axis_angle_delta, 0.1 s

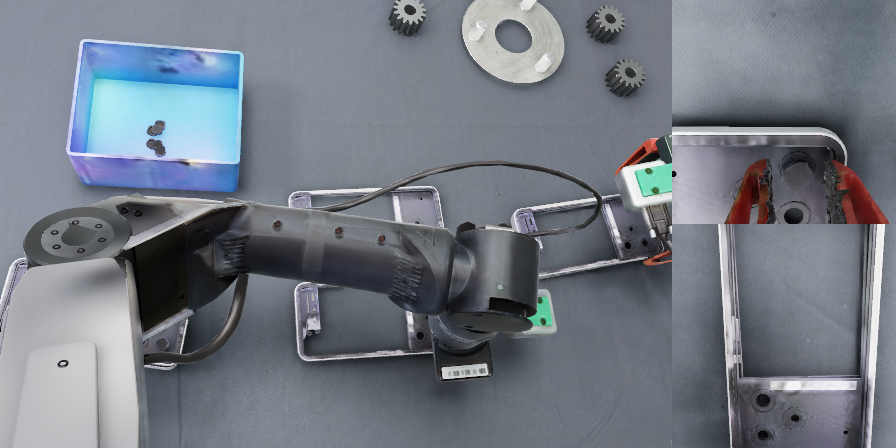R 370 -265 79, -2 19 -98, 100 7 0, 93. L 267 -41 22, 1 -18 -98, -100 1 -1, 19. Camera 163 197 696, 31 -19 -93, -9 -98 17

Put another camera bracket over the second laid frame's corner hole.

right position: 0.0 0.0 0.0; gripper: 9.4
left position: -0.1 0.0 0.2; rotation: 0.71 0.61 -0.37 0.1; gripper: 2.4
